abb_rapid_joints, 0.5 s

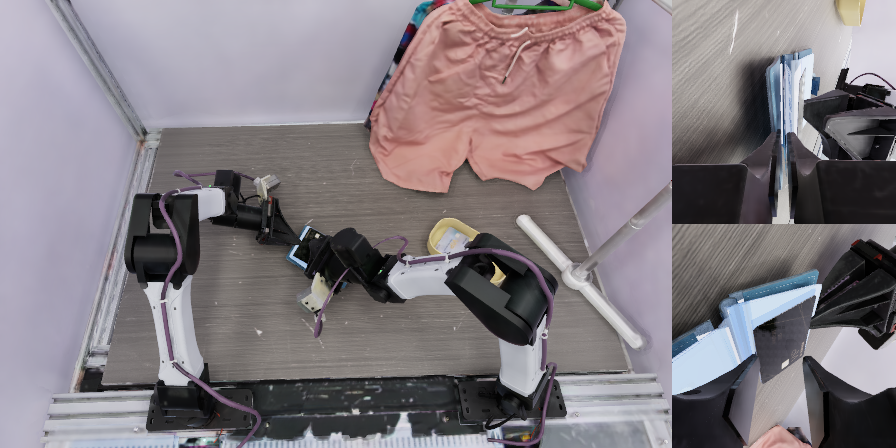R joints 50 113 54 21 -7 -98, 326 72 45, 39 69 -61, 28 54 80, 37. L joints -4 130 78 -31 67 0, 363 124 34, 0 -93 -38, -15 -37 92, 5. Camera -94 29 904, 49 0 -87, -3 -100 -1
T_ROB_R: MoveAbsJ [50.4,112.8,53.9,21.1,-7.5,-97.5], vmax, fine, tool0;
T_ROB_R: g_MoveTo 37.0;
T_ROB_L: MoveAbsJ [-3.7,129.7,78.5,-30.6,67.0,-0.2], vmax, fine, tool0;
T_ROB_L: g_MoveTo 5.3;

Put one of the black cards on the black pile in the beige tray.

T_ROB_R: MoveAbsJ [49.4,113.6,46.9,36.4,-10.2,-96.2], vmax, fine, tool0;
T_ROB_R: g_MoveTo 33.9;
T_ROB_L: MoveAbsJ [-4.2,129.6,78.3,-30.7,66.9,-0.2], vmax, fine, tool0;
T_ROB_L: g_MoveTo 0.0;
